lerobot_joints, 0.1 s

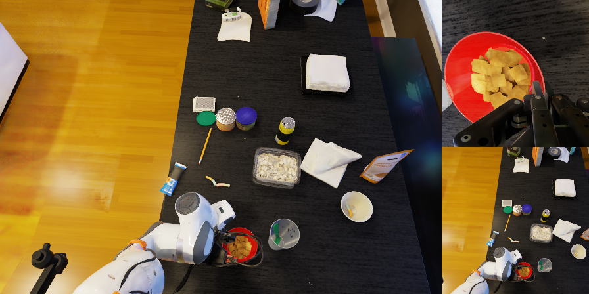R joints 99 42 -54 -144 44 147 2, 345 170 52, -4 -31 -95, -8 95 -31, 5. Camera 170 128 1137, 43 13 -89, 29 -96 0
{"j1.pos": 98.7, "j2.pos": 42.3, "j3.pos": -53.5, "j4.pos": -143.9, "j5.pos": 44.3, "j6.pos": 146.6, "j7.pos": 2.4, "grip.pos": 6}

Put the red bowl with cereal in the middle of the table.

{"j1.pos": 97.1, "j2.pos": 43.7, "j3.pos": -52.0, "j4.pos": -142.1, "j5.pos": 46.4, "j6.pos": 149.2, "j7.pos": 4.0, "grip.pos": 0}
